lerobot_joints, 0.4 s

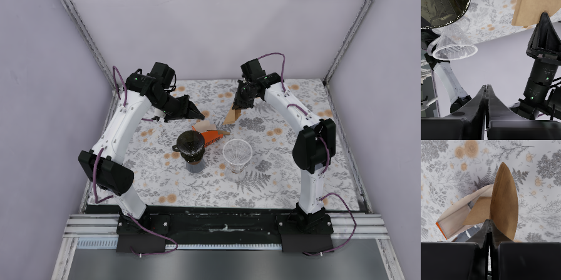R joints 24 115 109 -49 -6 38, 438 -61 193, 46 34 -82, -9 -90 -43, 0. L joints -21 98 109 -82 29 -102, 298 73 311, 9 -56 -82, 96 -17 22, 0. Camera -162 6 947, 50 4 -86, 1 -100 -4
{"right_j1.pos": 23.6, "right_j2.pos": 115.2, "right_j3.pos": 109.2, "right_j4.pos": -49.2, "right_j5.pos": -6.3, "right_j6.pos": 37.9, "right_grip.pos": 0, "left_j1.pos": -21.0, "left_j2.pos": 98.2, "left_j3.pos": 109.1, "left_j4.pos": -81.9, "left_j5.pos": 29.1, "left_j6.pos": -102.4, "left_grip.pos": 0}

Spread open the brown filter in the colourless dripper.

{"right_j1.pos": 27.3, "right_j2.pos": 104.8, "right_j3.pos": 105.4, "right_j4.pos": -46.5, "right_j5.pos": -8.2, "right_j6.pos": 11.8, "right_grip.pos": 0, "left_j1.pos": -21.0, "left_j2.pos": 98.2, "left_j3.pos": 109.1, "left_j4.pos": -81.9, "left_j5.pos": 29.1, "left_j6.pos": -102.4, "left_grip.pos": 0}
